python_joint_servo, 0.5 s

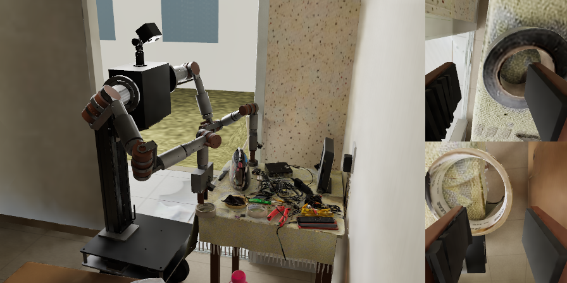R joints -42 48 40 -102 63 102 59, 405 -328 85, -1 -1 -100, -1 -100 1, 35. L joints -111 -94 107 -101 -5 120 -47, 464 317 44, 1 -1 -100, 26 -97 1, 44. Camera 933 -1683 876, -32 88 -34, 94 34 0
right.servo_j([-0.741, 0.832, 0.698, -1.788, 1.094, 1.783, 1.023])
right.gripper.move(0.035)
left.servo_j([-1.935, -1.636, 1.860, -1.758, -0.085, 2.103, -0.815])
left.gripper.move(0.044)

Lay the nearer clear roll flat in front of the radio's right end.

left.servo_j([-1.934, -1.617, 1.879, -1.756, -0.110, 2.094, -0.838])
left.gripper.move(0.043)
